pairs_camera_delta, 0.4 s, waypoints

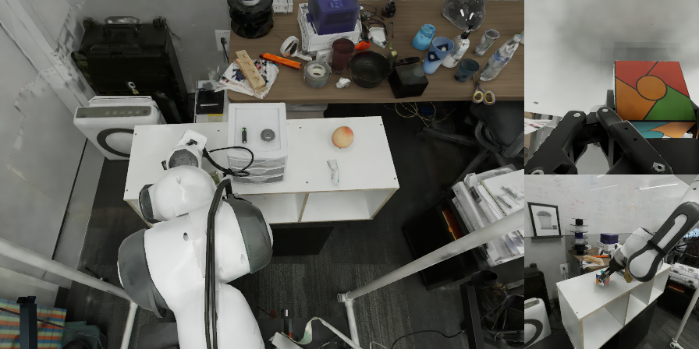R -255 -57 1115, -21 -9 97, -93 34 -17, 59. Camera 1315, 0 -46 -89

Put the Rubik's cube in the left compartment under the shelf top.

position x=+6 y=+2 z=-37 rotation rx=-1.6 ry=+0.1 rz=-0.2 grip=-40
